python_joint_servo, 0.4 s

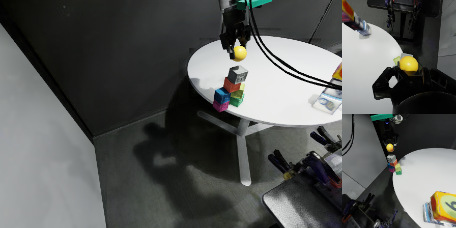R joints 6 40 -2 -77 0 93 -2, 617 53 272, -40 -5 -91, -14 99 0, 61. Camera 148 547 605, 65 -25 -72, -43 -90 -8
arm.servo_j([0.113, 0.705, -0.030, -1.340, 0.000, 1.629, -0.034])
arm.gripper.move(0.061)

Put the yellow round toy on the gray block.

arm.servo_j([0.116, 0.640, -0.031, -1.501, -0.004, 1.751, -0.037])
arm.gripper.move(0.021)
